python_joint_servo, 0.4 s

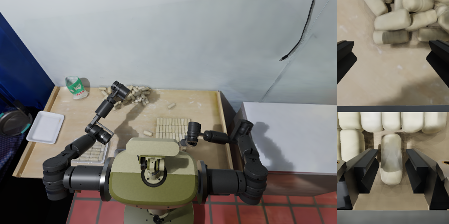R joints -36 79 15 -112 40 106 83, 329 -169 26, 30 2 -95, 2 -100 -1, 33. L joints -138 -98 122 -63 0 102 -71, 623 346 81, 26 22 -94, 66 -75 0, 77. Camera -168 -37 1218, 54 -1 -84, 2 -100 2
right.servo_j([-0.622, 1.371, 0.266, -1.948, 0.699, 1.851, 1.457])
right.gripper.move(0.033)
left.servo_j([-2.411, -1.711, 2.136, -1.092, 0.001, 1.772, -1.233])
left.gripper.move(0.077)

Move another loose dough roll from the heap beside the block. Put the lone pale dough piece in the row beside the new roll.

right.servo_j([-0.496, 1.443, 0.328, -1.862, 0.840, 1.819, 1.165])
right.gripper.move(0.050)
left.gripper.move(0.078)
